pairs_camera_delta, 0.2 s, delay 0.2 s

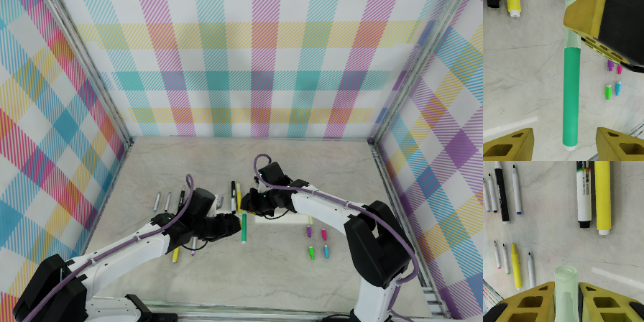R 14 161 859, -62 35 70, 78 42 47, 13. L -29 209 782, 64 24 73, 75 -43 -51, 43. Camera 868, -2 -63 -77

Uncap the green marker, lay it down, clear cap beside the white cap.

R: position x=-1 y=+0 z=-1 rotation rx=-0.2 ry=-0.3 rz=+0.0 grip=-13 | L: position x=+25 y=+0 z=+22 rotation rx=+1.7 ry=-0.1 rz=-0.5 grip=+1
